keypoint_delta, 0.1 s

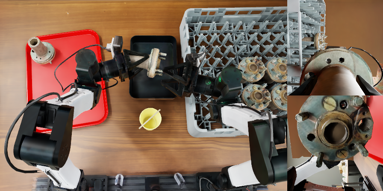R 71 699 281, -97 1 23, 1 100 -2, 95. L 5 700 338, 96 2 29, 1 -100 4, 46. Camera 909, 0 95 30, 100 0 0

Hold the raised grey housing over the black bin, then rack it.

R491499499502496504502505505 L518499494502546488503455491
